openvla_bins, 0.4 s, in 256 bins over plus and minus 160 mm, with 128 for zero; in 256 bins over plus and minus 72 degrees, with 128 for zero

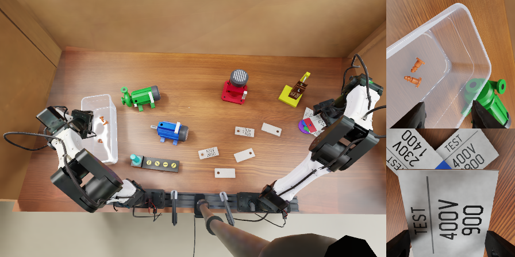R 525 -30 871, 1 37 93, 31 88 -35, 63. L -426 -46 866, -4 -38 92, 34 -87 -35, 37. Camera 930, -1 -36 -93

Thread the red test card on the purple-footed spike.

143 112 137 129 125 120 158 128 128 128 128 128 128 103
